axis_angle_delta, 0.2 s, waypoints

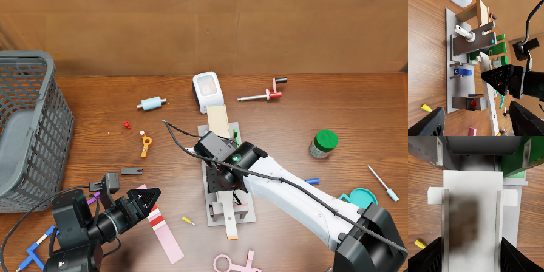R 286 -15 128, 25 5 -97, 9 -100 -2, 52. L 219 170 203, 62 -64 -45, 4 -54 84, 60. Camera 20 36 866, 48 0 -88, -2 -100 -1

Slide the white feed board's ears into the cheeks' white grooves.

right position: 1.2 -0.6 0.4; rotation: -0.45 -0.80 -0.41 2.3; gripper: 4.2
left position: 0.0 0.0 0.0; rotation: -0.71 0.24 -0.66 0.1; gripper: 5.9
